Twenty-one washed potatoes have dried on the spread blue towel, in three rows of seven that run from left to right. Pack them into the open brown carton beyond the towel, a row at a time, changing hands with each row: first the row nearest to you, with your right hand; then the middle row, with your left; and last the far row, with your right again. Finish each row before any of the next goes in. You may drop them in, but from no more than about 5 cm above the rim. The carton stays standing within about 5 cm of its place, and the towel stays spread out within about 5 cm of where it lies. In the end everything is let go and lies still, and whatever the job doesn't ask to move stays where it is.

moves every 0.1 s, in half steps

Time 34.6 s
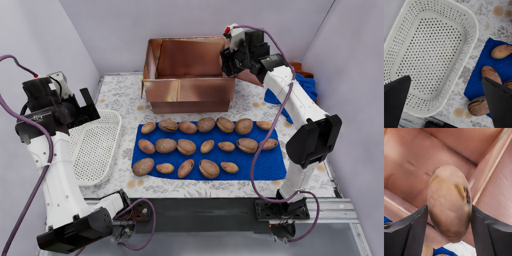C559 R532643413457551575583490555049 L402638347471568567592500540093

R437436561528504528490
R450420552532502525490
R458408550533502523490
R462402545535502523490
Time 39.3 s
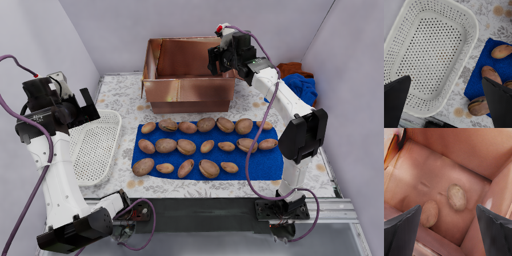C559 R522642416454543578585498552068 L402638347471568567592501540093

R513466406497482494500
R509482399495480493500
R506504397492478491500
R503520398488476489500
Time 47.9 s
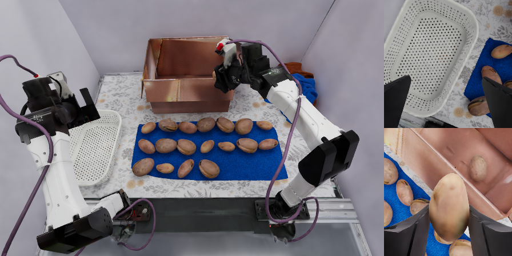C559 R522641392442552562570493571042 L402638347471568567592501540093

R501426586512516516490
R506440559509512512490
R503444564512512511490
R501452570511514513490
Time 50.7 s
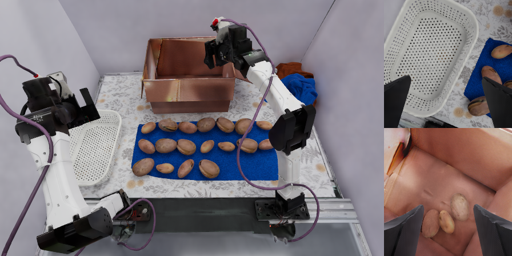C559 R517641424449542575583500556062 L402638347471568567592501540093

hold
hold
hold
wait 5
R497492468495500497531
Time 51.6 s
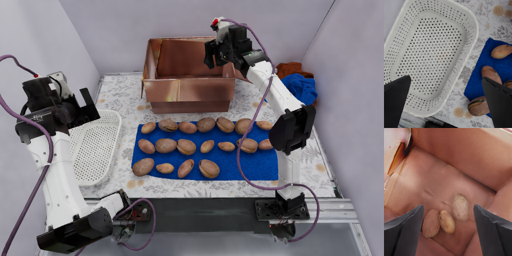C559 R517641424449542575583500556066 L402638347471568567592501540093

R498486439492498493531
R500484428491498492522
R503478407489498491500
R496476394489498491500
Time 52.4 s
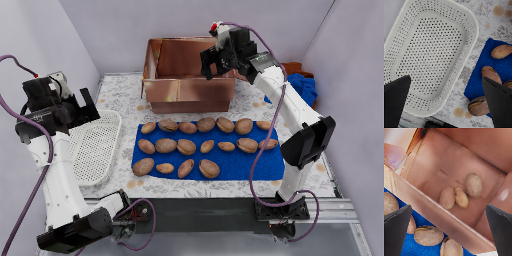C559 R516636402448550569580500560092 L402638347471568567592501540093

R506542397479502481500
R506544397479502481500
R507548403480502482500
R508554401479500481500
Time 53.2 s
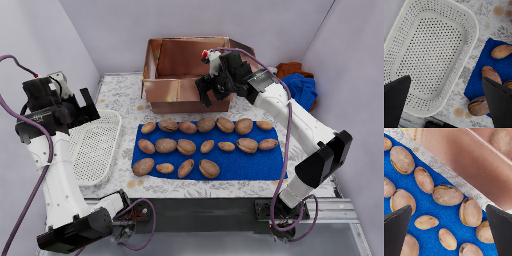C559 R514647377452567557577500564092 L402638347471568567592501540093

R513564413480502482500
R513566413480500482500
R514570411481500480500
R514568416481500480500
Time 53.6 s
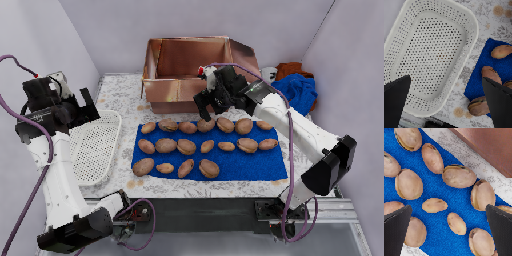C559 R514655366455574550575500566092 L402638347471568567592501540093

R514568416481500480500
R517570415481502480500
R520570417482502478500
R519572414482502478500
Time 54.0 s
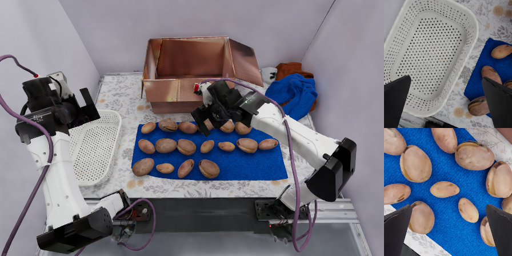C559 R513664355459580543573501568092 L402638347471568567592501540093

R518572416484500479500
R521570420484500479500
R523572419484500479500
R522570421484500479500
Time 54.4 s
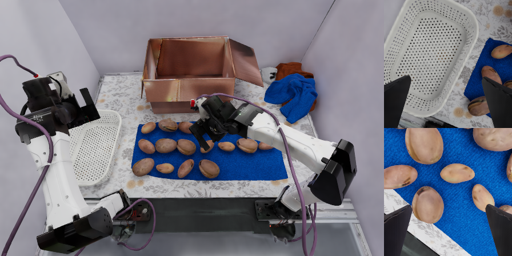C559 R513673344463586535571502571092 L402638347471568567592501540093

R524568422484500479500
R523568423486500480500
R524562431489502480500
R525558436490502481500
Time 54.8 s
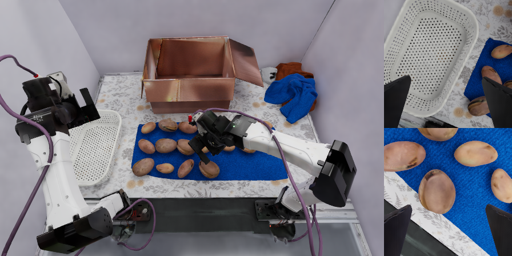C559 R514681335467590528569502572092 L402638347471568567592501540093

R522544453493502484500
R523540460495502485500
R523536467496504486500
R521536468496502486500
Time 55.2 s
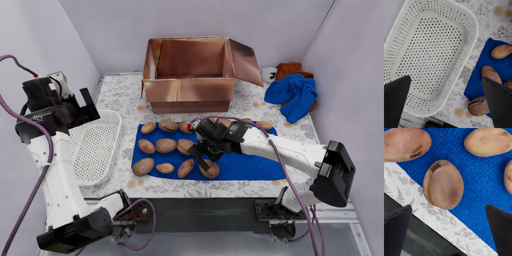C559 R514685329471593524569503573092 L402638347471568567592501540093

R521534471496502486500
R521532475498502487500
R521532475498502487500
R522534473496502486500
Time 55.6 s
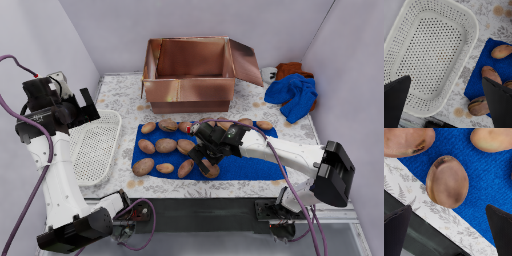C559 R514687327471593523568503573092 L402638347471568567592501540093

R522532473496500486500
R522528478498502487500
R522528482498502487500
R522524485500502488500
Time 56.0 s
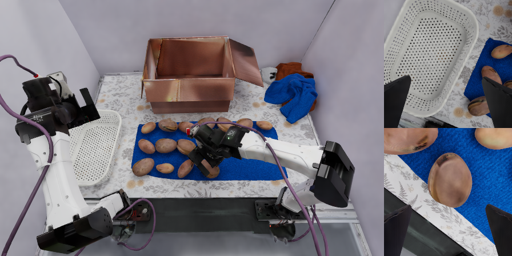C559 R514688325472593522568504573092 L402638347471568567592501540093

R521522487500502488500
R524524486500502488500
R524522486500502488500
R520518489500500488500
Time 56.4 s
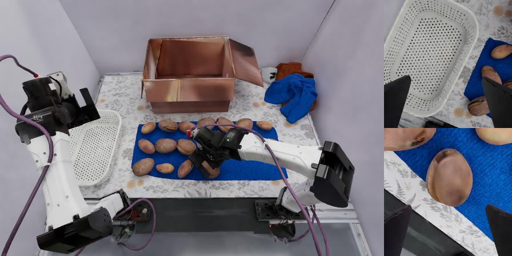C559 R515691324474594521569502573092 L402638347471568567592501540093

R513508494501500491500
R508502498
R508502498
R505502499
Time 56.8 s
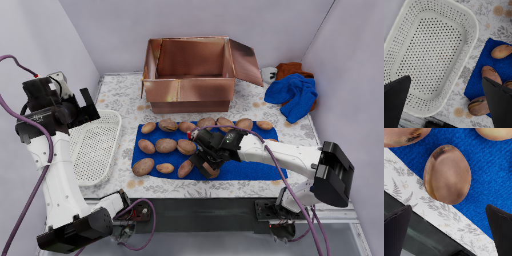C559 R517691324477595522569500573092 L402638347471568567592501540093

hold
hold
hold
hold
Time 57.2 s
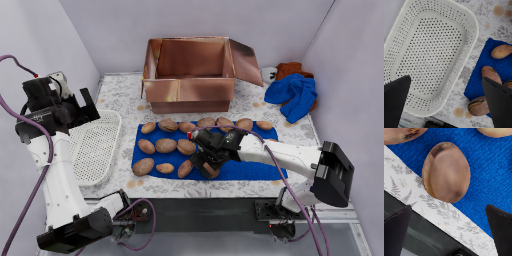C559 R517691323478595522569499573092 L402638347471568567592501540093

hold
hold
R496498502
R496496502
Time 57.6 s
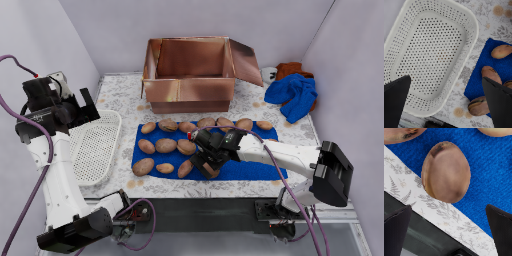C559 R517692323478595522569499573092 L402638347471568567592501540093

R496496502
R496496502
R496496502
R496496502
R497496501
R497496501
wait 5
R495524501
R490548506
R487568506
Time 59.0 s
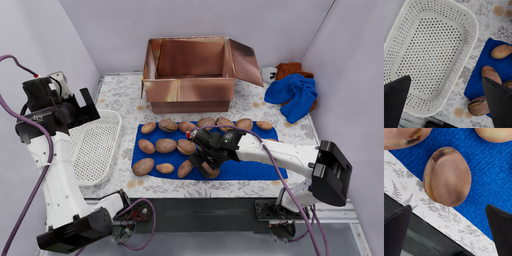C559 R515693324477595522569500573092 L402638347471568567592501540093

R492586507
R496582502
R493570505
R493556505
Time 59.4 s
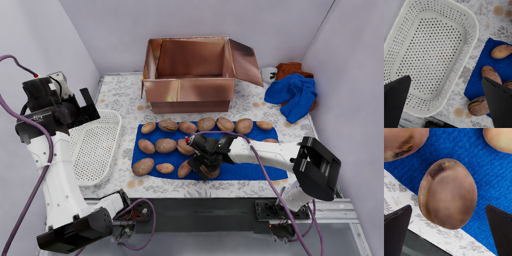C559 R514703325478595521569499573092 L402638347471568567592501540093

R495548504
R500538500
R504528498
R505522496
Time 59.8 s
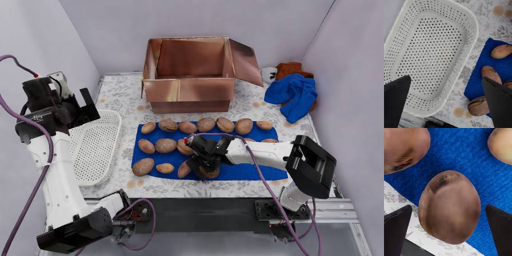C559 R513706326476595522569500573092 L402638347471568567592501540093

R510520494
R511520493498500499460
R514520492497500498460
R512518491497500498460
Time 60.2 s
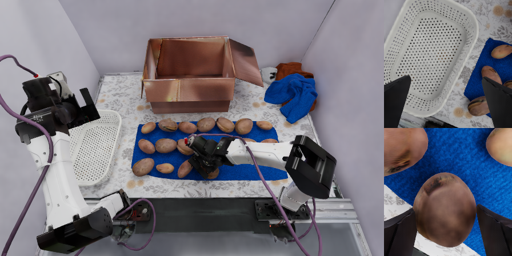C559 R513707326477594524569499573069 L402638347471568567592501540093

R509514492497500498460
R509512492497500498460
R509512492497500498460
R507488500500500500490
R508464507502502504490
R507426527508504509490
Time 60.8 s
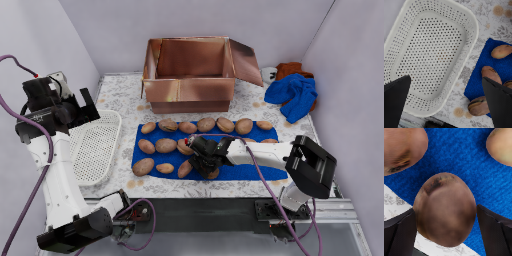C559 R513707326476594524569499573069 L402638347471568567592501540093

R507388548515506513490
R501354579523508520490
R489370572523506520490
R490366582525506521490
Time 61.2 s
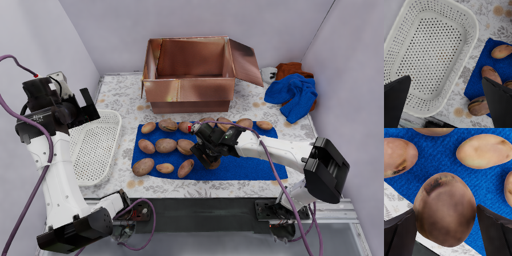C559 R514693334471591530571500570069 L402638347471568567592501540093

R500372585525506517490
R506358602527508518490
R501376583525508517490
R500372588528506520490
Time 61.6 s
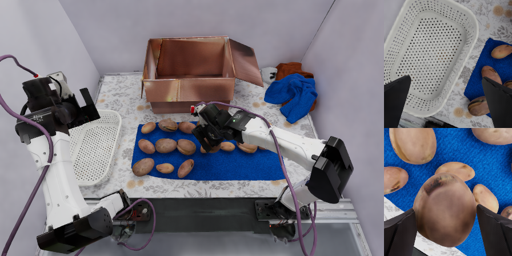C559 R514680346467586539574498567069 L402638347471568567592501540093

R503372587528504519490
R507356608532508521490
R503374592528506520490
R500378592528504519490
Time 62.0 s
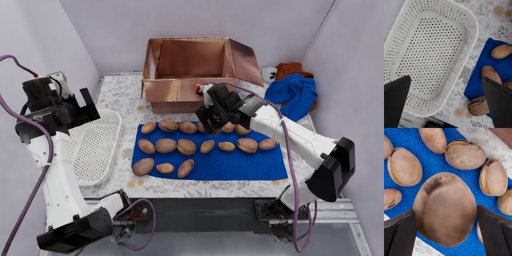C559 R516665359463579549577496563069 L402638347471568567592501540093

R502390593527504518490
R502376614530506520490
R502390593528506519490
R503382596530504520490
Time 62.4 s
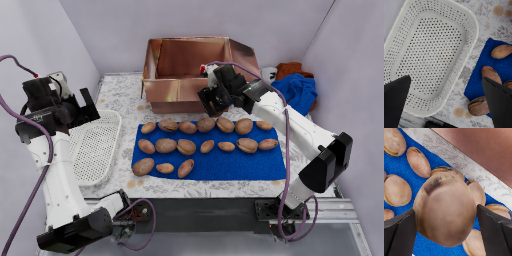C559 R517654373462573557580495560069 L402638347471568567592501540093

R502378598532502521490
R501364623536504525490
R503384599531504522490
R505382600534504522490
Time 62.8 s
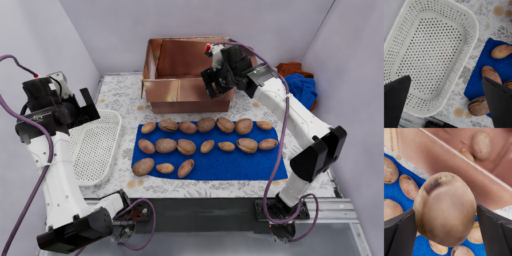C559 R519644387460565565582495556069 L402638347471568567592501540093

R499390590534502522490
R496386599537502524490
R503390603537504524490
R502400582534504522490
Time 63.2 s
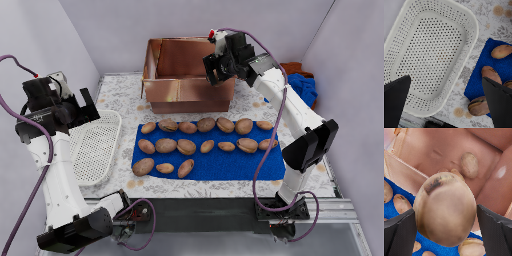C559 R519639399458558570584495554069 L402638347471568567592501540093

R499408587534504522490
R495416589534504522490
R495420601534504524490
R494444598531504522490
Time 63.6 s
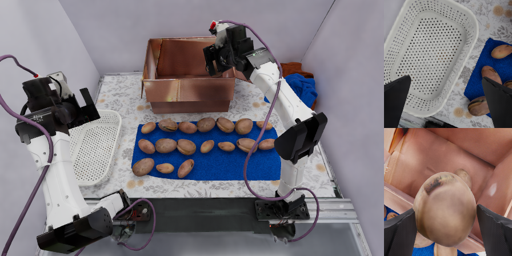C559 R519638409458553573585496552069 L402638347471568567592501540093

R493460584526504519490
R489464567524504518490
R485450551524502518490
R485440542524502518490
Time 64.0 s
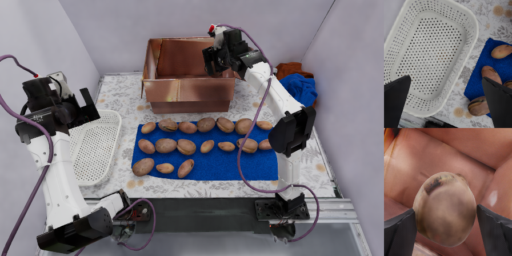C559 R518647418459554574586497550069 L402638347471568567592501540093

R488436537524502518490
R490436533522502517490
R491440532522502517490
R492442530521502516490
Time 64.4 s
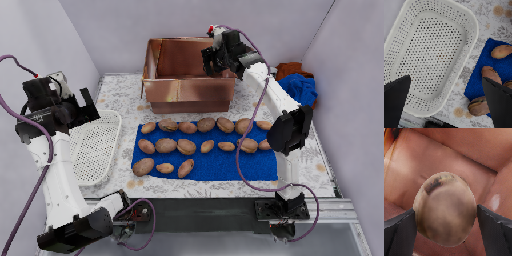C559 R517649420458553574587498550069 L402638347471568567592501540093

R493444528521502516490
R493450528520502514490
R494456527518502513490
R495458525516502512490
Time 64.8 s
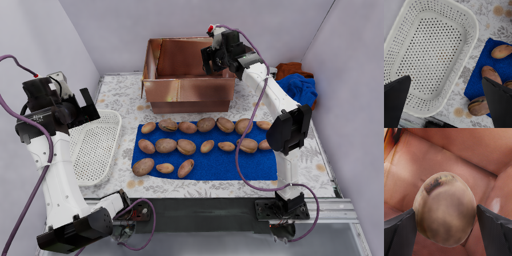C559 R517649422458551575587499550069 L402638347471568567592501540093

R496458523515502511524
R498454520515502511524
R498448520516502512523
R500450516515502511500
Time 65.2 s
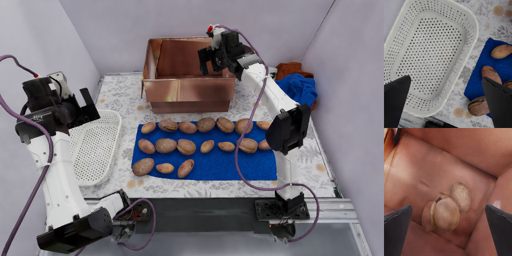C559 R516649423457549576587499550091 L402638347471568567592501540093

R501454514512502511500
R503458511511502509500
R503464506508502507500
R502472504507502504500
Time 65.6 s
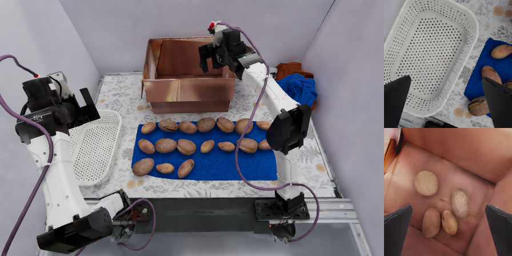C559 R516645425456545578587500549091 L402638347471568567592501540093

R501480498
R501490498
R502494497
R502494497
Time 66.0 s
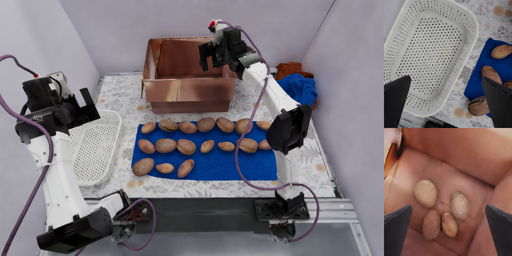C559 R516644425456544579587500549091 L402638347471568567592501540093

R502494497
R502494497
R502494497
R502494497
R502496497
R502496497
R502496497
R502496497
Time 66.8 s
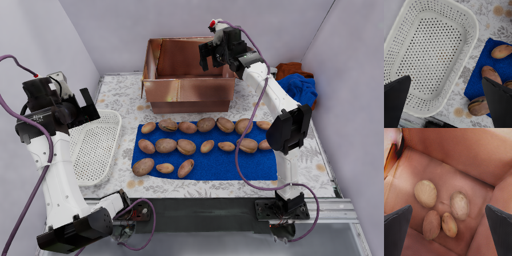C559 R516644425456543579587500549091 L402638347471568567592501540093

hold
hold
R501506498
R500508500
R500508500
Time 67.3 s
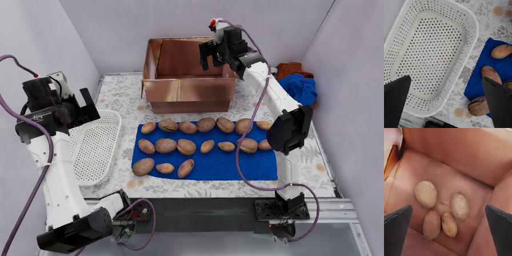C559 R516643424456543579587500549091 L402638347471568567592501540093

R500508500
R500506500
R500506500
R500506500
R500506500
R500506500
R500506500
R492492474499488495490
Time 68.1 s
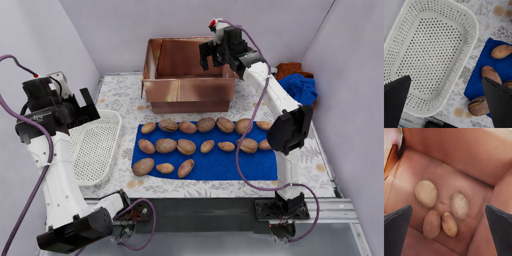C559 R516643424456543579587500549090 L402638347471568567592501540093

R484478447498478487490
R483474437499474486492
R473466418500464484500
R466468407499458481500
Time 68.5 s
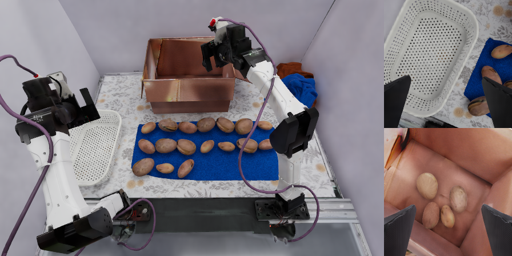C559 R517639419454546576584495554082 L402638347471568567592501540093

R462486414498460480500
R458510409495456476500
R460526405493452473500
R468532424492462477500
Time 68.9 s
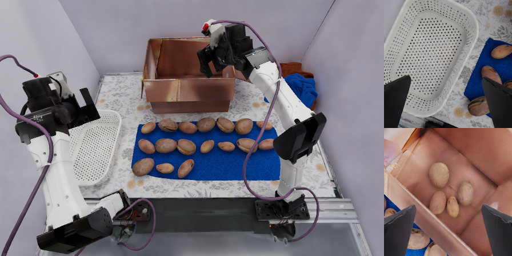C559 R512635406444550566570487570082 L402638347471568567592501540093

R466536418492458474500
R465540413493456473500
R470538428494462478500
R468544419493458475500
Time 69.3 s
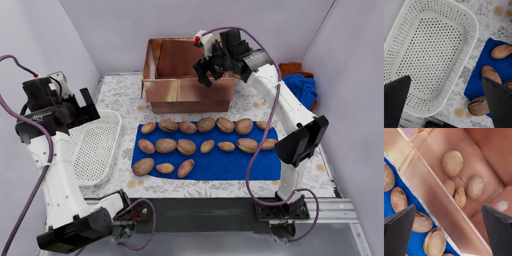C559 R509638397440558556556481580082 L402638347471568567592501540093

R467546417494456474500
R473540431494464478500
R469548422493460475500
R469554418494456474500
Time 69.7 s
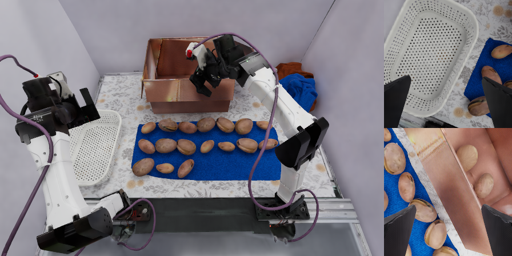C559 R505642388439565546541476588082 L402638347471568567592501540093

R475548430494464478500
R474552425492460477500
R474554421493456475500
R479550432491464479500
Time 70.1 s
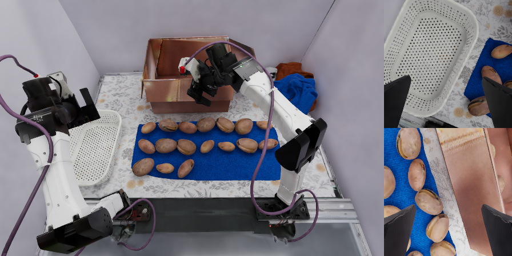C559 R502647380440572536523473593082 L402638347471568567592501540093

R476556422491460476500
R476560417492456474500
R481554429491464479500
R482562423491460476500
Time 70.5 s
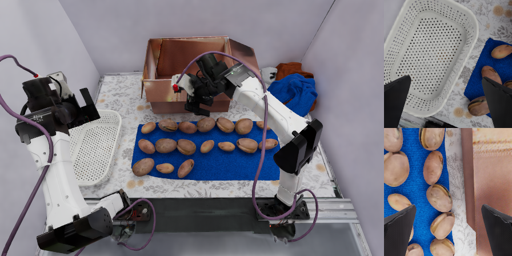C559 R499654371443578525504472596082 L402638347471568567592501540093

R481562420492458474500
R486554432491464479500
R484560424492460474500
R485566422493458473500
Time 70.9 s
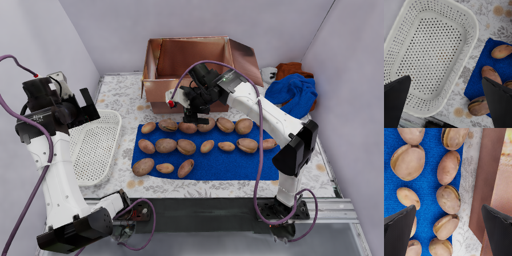C559 R496658363447583516486473595082 L402638347471568567592501540093

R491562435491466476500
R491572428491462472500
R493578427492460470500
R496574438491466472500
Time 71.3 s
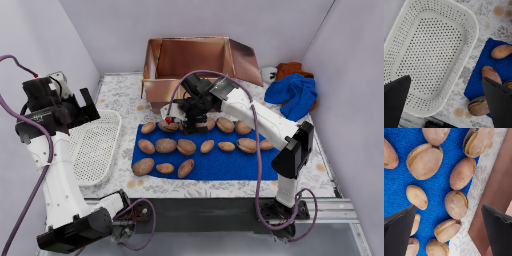C559 R493663354452588507467475591082 L402638347471568567592501540093

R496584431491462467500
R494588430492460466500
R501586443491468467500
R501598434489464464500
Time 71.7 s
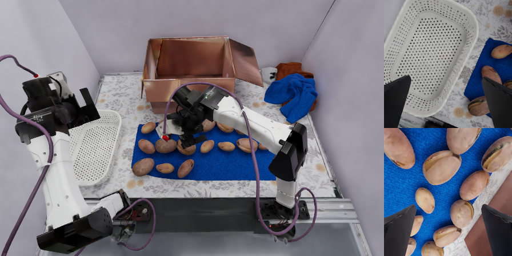C559 R491669346459591500450478584082 L402638347471568567592501540093

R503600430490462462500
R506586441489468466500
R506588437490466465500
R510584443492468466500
